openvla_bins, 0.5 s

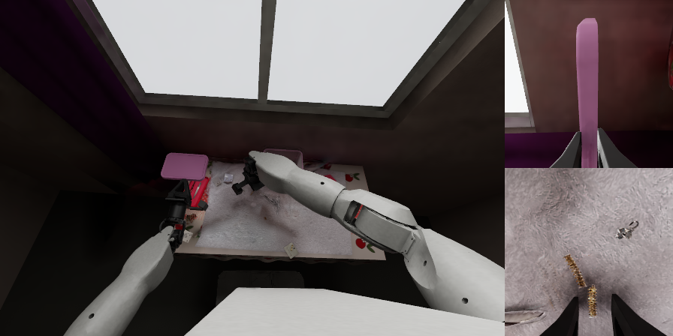R 13 86 931, 1 51 86, -56 -71 43, 23. L -263 56 794, 7 -88 47, -1 47 88, 11. Base. Head 0 62. Camera 878, 1 -47 -89

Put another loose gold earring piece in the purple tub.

128 129 130 130 129 127 36 128 128 128 128 128 128 0 128 128 128 128 128
